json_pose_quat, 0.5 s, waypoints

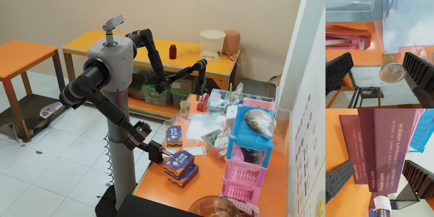R 452 -222 80, 96 -26 -1, 0 -1 100, 79. L 479 419 157, -3 -3 -100, -1 -100 3, 80. Camera 861 -1478 1359, -28 78 -56, 94 34 0
{"right": {"position": [0.452, -0.222, 0.080], "rotation": [0.560, 0.564, 0.429, 0.429], "gripper": 0.079}, "left": {"position": [0.479, 0.419, 0.157], "rotation": [0.015, 1.000, -0.006, -0.014], "gripper": 0.080}}

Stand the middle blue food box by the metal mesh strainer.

{"right": {"position": [0.493, -0.233, 0.083], "rotation": [0.560, 0.565, 0.429, 0.428]}, "left": {"position": [0.479, 0.420, 0.157]}}
